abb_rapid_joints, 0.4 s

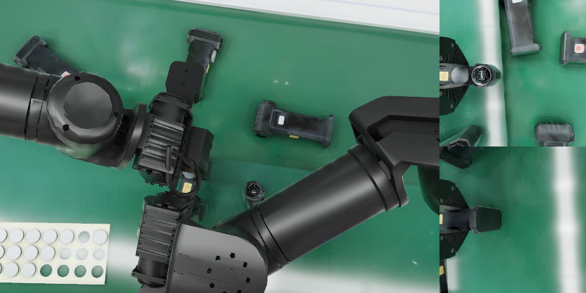R joints -79 -8 117 -125 40 42 89, 257 84 67, 34 -2 -94, 6 100 0, 28. L joints 79 136 60 -129 163 5 67, 308 81 92, 0 0 -100, -7 -100 0, 25. Camera 157 6 810, 27 4 -96, 14 -99 0
T_ROB_R: MoveAbsJ [-78.8,-7.6,116.7,-125.0,39.9,42.3,89.2], vmax, fine, tool0;
T_ROB_R: g_MoveTo 28.3;
T_ROB_L: MoveAbsJ [78.5,136.3,59.6,-129.3,163.4,4.6,67.2], vmax, fine, tool0;
T_ROB_L: g_MoveTo 25.4;

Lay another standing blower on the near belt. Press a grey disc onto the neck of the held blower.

T_ROB_R: MoveAbsJ [-78.8,-7.6,116.7,-125.0,39.8,42.3,89.3], vmax, fine, tool0;
T_ROB_R: g_MoveTo 0.0;
T_ROB_L: MoveAbsJ [80.0,135.9,60.8,-129.1,162.7,4.7,67.9], vmax, fine, tool0;
T_ROB_L: g_MoveTo 19.1;
